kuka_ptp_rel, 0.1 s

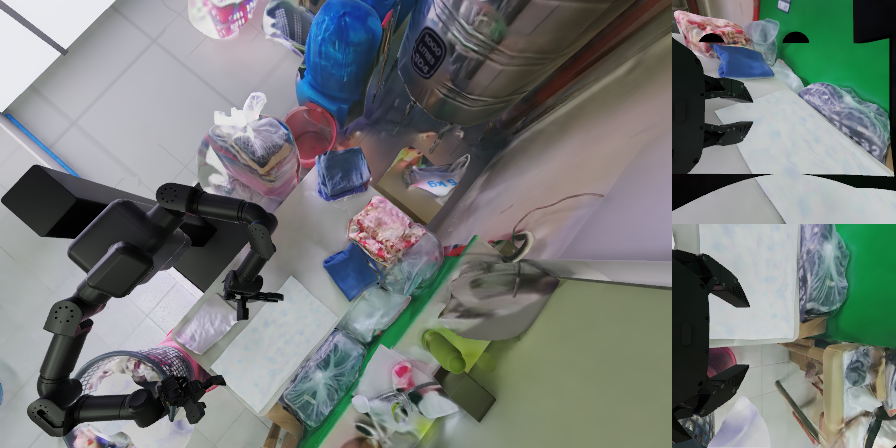R joints -82 -72 87 -109 -124 36 -53, 525 -342 145, 51 -9 -86, -4 -100 8, 107. L joints -96 30 -119 -116 122 31 85, 463 111 88, 67 28 -69, -40 -65 -65, 39. Camera 534 429 1438, -6 9 -99, 77 64 1

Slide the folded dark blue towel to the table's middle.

L: PTP_REL {A1 -0.84, A2 1.63, A3 0.36, A4 3.73, A5 0.28, A6 1.41, A7 -4.33}
L: GRIP(40.4)
